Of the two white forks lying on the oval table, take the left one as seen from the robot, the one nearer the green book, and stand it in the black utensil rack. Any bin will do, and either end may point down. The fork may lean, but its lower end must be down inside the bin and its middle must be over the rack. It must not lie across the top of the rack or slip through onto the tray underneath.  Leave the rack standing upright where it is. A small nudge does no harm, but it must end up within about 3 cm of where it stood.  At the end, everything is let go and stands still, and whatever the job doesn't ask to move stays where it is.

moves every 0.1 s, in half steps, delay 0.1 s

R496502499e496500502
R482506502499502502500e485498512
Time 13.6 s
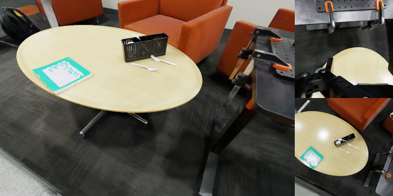C546 R584497404513594469445480419088e653388345

R461514505495502504500e469496525
R435522507491504506500e446494541
R408532511488506507500e419494557
R386544520488508507500e393498571
R367560527487510506500e366504579
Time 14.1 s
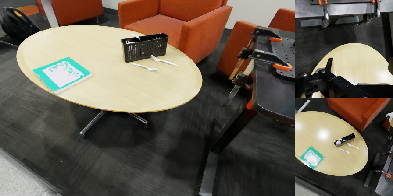C546 R576500403509594466443477421088e648388349

R352578531487512506500e342516582
R341596536489514505500e321530581
R336616540493514503500e307548573
R333636542497516501500e296568561
R333652545503514499500e286588543
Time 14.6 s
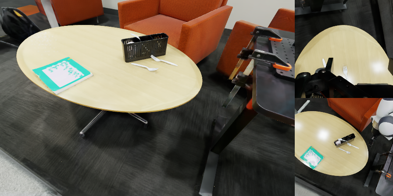C546 R550515406500592460437469428088e623391360

R336668547509514497500e284610522
R345680548517512497500e289630504
R355690548522510496500e299648484
R366694546527506496500e314664465
R376694542531502497500e333676451
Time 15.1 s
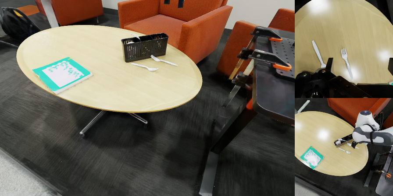C546 R523545410496594467430474434088e589409363

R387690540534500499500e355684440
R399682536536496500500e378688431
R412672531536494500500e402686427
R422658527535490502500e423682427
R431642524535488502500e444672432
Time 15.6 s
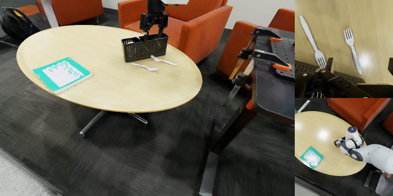C546 R506579412497599485429487431088e566437352

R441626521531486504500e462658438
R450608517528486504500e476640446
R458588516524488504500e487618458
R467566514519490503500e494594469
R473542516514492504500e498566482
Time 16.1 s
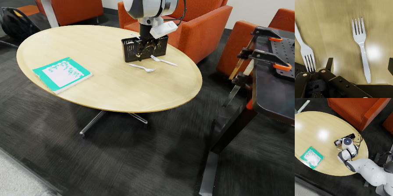C546 R498600412497600502433499426088e560461341

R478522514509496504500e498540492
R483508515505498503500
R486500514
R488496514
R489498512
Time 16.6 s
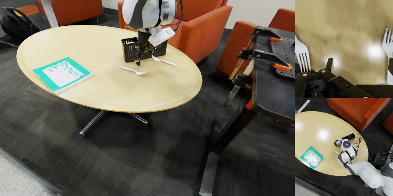C546 R497604413496600506435502424088e559467339

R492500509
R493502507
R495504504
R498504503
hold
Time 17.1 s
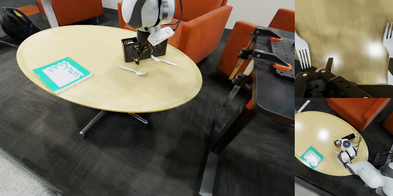C546 R495604414495600507435502424088e559468339

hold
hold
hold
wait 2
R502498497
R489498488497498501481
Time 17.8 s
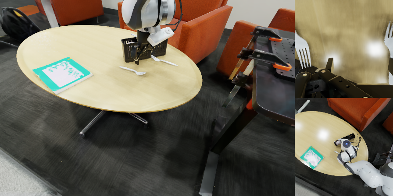C546 R495604415495600507435502424088e559469339

R476496479498498499481
R451498470498498499460
R436502467498498499464
R447504475501500496474
R452510485502500494483
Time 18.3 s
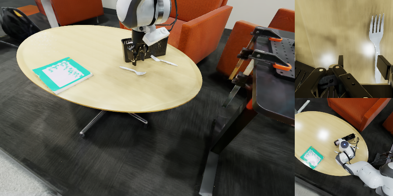C546 R488603410493600504437499422054e559469340

R458514494504502493492
R462516499504502493500
R466516501503502495500e501532524
R474514502503502495500e499524526
R476512503
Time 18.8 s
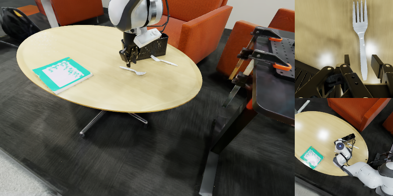C546 R480604408494600505439500421041e559474341

R478512500
R478512497
R478512497
R481512497
R485512497e501512527
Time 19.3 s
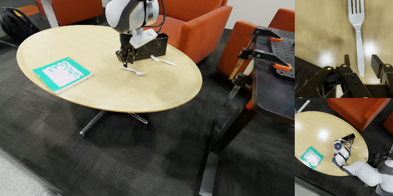C546 R476605408494600505439500421041e559477344

R491510499e501506524
R494508498
R493502500
R493500500
R494500498
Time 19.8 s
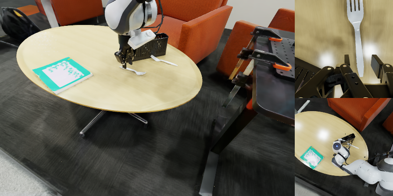C546 R475607408496600504439501421041e559478347

R495500497
hold
hold
hold
hold
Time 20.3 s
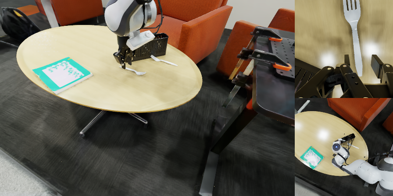C546 R475607408496600506437502422041e560478347

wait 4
R500502500
R498508503
R498514503
R497518505
R497522505
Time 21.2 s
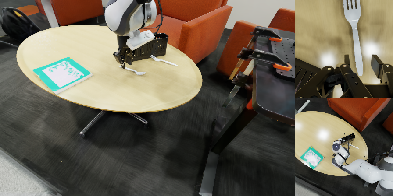C546 R474607408495600505437501422041e560478348

R498526506
R499528504e504522522
R499528504e504522522
R498526503
R498522503
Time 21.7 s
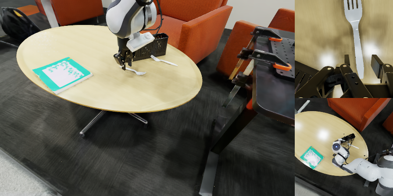C546 R474609408496600505437501422041e560479350

R498522503
R498524503
R499526504
R499528504e505522518
R501528506e505522518
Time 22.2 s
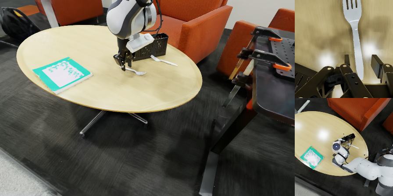C546 R474610408495600504437501422041e560480352

R499528504
R501524506
R501524506
R501526503
R502528501
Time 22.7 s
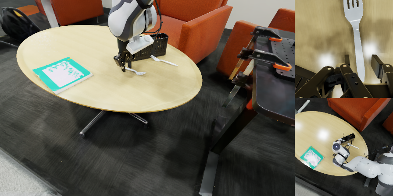C546 R474612408495600504437500422041e560481354

R503532502
R505534503e506528516
R506538502e507530519
R508540503
R500500500
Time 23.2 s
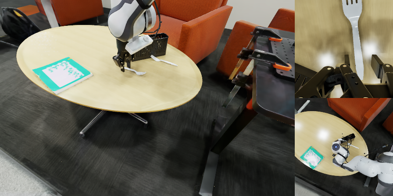C546 R473612409495600505438501422041e560481355

R500500500500500500500
hold
R504502498
R507502497
R508502498
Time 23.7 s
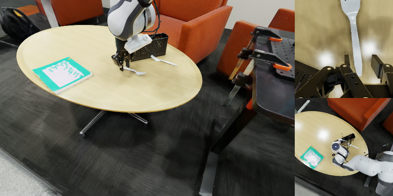C546 R471611409494600505438500422041e560481356

R508502498499500497460
R508502498499500497460
R510504499499500497462
R511504498499500497471
R511504498499500497480
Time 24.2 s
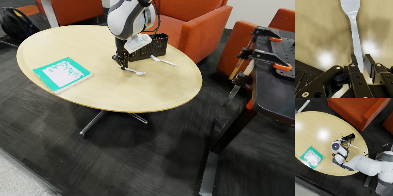C546 R471611409494600505437500422016e560481356

R511504498499500497488
R509504497499500497488
R509504497499500497488
R509504497
R509504497
R508504498
R507504497
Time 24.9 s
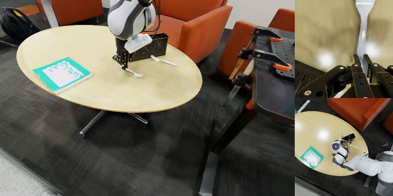C546 R472611409494600505437500422012e560480356

R505504496
R505504496
R505504496
R504504498
R504504498
R504504498
R504504498
R504504498
R507482490
R511460483
R513418477
R511376476
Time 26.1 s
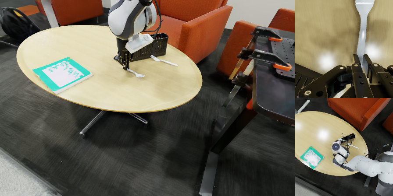C546 R474610407496600504437501422012e560477354

R508344484
R509328489
R512344496
R517368499
R514412504
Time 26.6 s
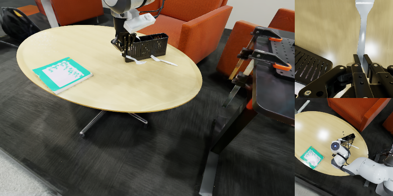C546 R475587404496600504437501423012e560458347

R510448507
R502474511
R497484512505496503490
R488486514505496503490
R484482513506496506490
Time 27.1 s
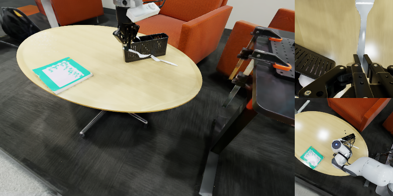C546 R478581403497600503436501423012e561449345

R481482514506496506490
R485486512504498505490
R490492508
R495498504
hold
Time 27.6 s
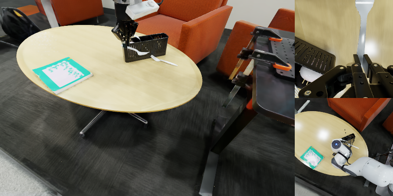C546 R477578404495600505438501422012e561449345

hold
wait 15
R499498502e501500503
R501496506500496500490e501496503
R506490513500490500490e503492507
R512484522498482499490e505486511
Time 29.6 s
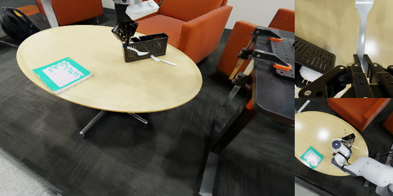C546 R476579405495600505438501421012e561449345

R521476533498476499490e506478516
R529468543496472499490e508470520
R538460547496468499490e512460522
R543452548493462500490e516450523
R549446545493458500490e518444524
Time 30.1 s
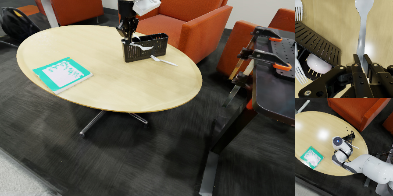C546 R479577412494600506452503412012e562447348

R555442544491456499490e521440523
R559440542491454499490e525436524
R563440539490452501490e527436525
R565442536490450501490e528434526
R568442535489448502490e529434524
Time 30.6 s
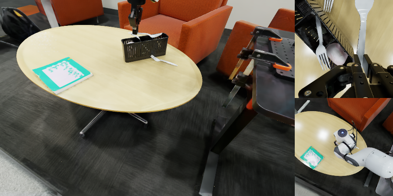C546 R487569423493600504479503402012e564441352

R568444531491448503490e531436525
R567444530489450505490e532436524
R565446524491452506490e533438522
R563448520491452506490e534440520
R561450517490456508490e533444519
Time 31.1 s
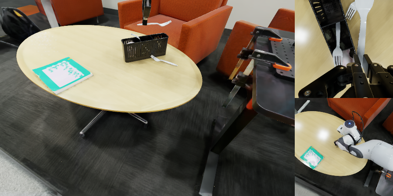C546 R497562432491600501511502401012e568433356

R555454510490458508490e534448518
R550456507490462508490e532452517
R544460505493468507490e529456514
R538464501493472507490e527460511
R531468497493478507490e523466508
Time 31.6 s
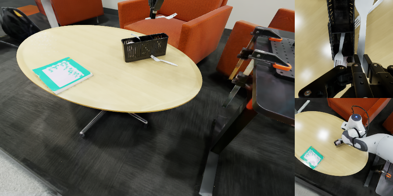C546 R506557438489599497535501406012e571428359

R523474491492486504490e520470506
R515478488492492504490e517476504
R511480488492496504490
R508482488493498503490
R507482490493498503490
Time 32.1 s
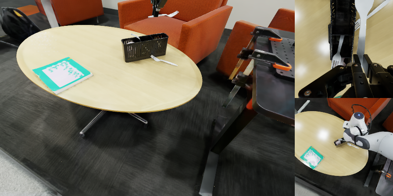C546 R509556438488599496542501409012e573425360

R505482489493498503490
R506484492493498503490
R503486495
R504492498
hold
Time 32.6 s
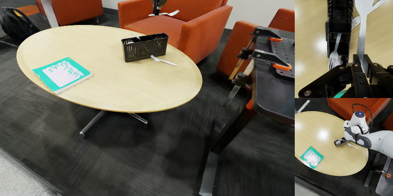C546 R509554437487599493543499410012e574424360

hold
R500506500
R497506501
R497506501
R497504501
R497504501
R497504501
R497504501
R497504501
R496504502
R498504503
R498504503
R498502503
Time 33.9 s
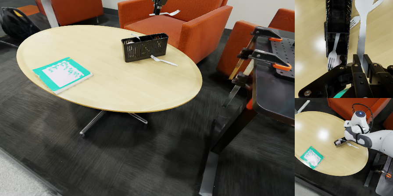C546 R510553436487599492543499410012e575423360

R495502504
R495500504
R495500504
R498500503
hold
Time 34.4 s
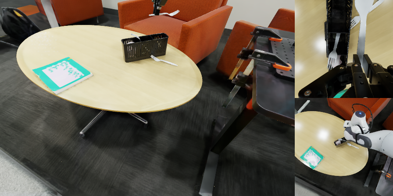C546 R509554437487599492543499410012e574423361

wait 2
R499498504496502509490
R496498507492502519490
R492498512486502532490
R493498517481500543490
R491494521477500549490
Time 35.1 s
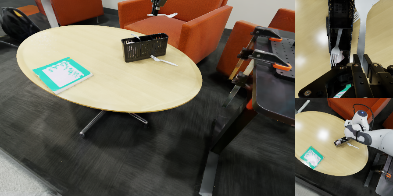C546 R507555438477597489541499409012e575424364

R486484524476500554490
R480476520475500556490
R475470517475498556490
R472470513475498556490
R472474513478498555490
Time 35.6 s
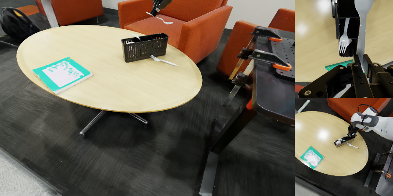C546 R505556443448583477539499408012e580425378

R477480509478498555490
R481488507478498555490
R486494503477498552490
R488496499477498552490
R491498499481498547490
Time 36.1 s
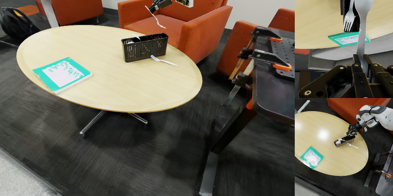C546 R502553445424557468538499408012e585429391

R492500497484498542490
R495510497488498533490
R497520498491498525490
R499538497493496517490
R503552499497496512490
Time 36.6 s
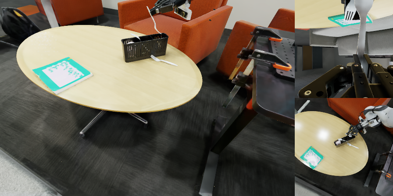C546 R503556446414537465537499407012e588438400

R507568500497496508490
R509572501498496506490
R507556500498496506490
R504546501498496506490
R503538499498498506490
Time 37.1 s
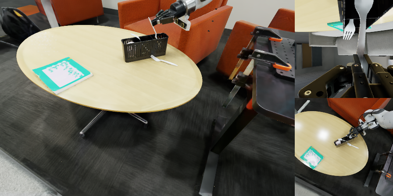C546 R505568446413535464538498408012e587448404

R502532501e496538507
R503526499e495534504
R504520498
R504516498
R505514496
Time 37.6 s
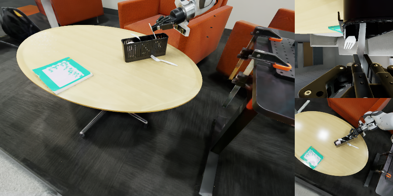C546 R506574446413533465537498407012e587454406

R505514496
R505514496
R507516497
R507510497
R504504498
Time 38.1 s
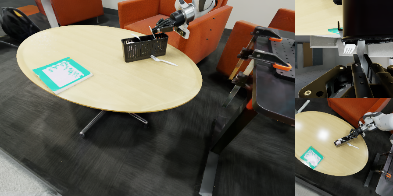C546 R506578446413534464537498407012e587457406

R504498498e495508497
R504496498
R504496498
R503498495
R500500493
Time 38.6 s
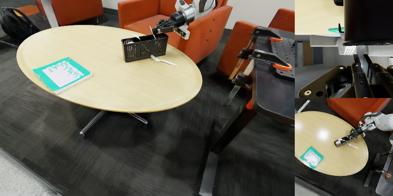C546 R507578447412532464537499407012e587458406

R500500493
R499500494
hold
hold
hold
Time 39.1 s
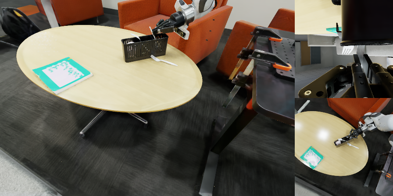C546 R506578446413532463539499408012e586458406

hold
hold
hold
hold
R502500501500500500519
R500500500500500500519
